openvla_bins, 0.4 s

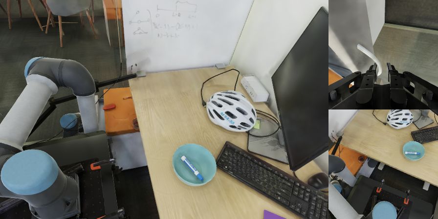R -500 54 1283, 0 -2 100, -95 31 0, 19. Camera 740, 8 -68 -73

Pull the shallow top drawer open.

126 123 116 122 128 129 56
